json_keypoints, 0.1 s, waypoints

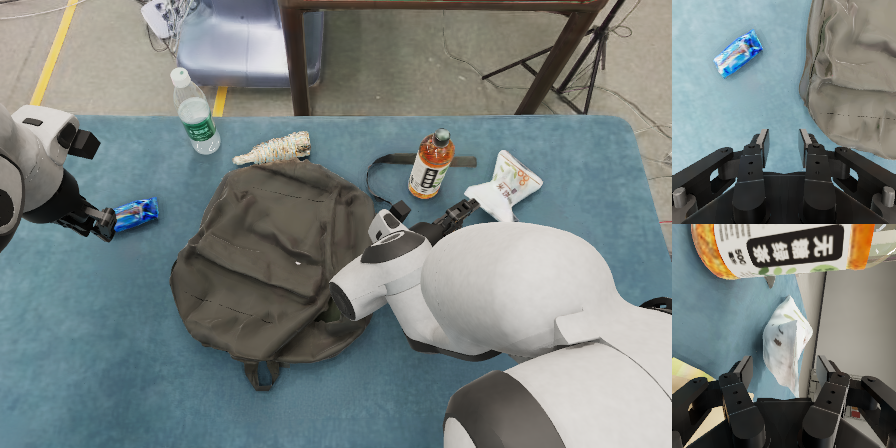R 589 -288 83, 58 -74 -34, 21 -27 94, 62. L 493 319 269, 1 0 -100, -25 -97 0, 30. Camera 243 -37 876, 39 0 -92, -1 -100 0
{"right": {"points": [519.0, -199.7, 123.8, 580.5, -277.2, 44.6, 597.7, -299.1, 121.6]}, "left": {"points": [492.3, 318.6, 388.6, 487.0, 294.8, 268.5, 499.3, 342.8, 268.7]}}

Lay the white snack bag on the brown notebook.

{"right": {"points": [520.1, -199.2, 124.5, 580.5, -276.8, 44.5, 597.8, -299.4, 121.3]}, "left": {"points": [487.8, 321.5, 392.9, 481.2, 298.2, 272.8, 494.5, 346.0, 273.0]}}
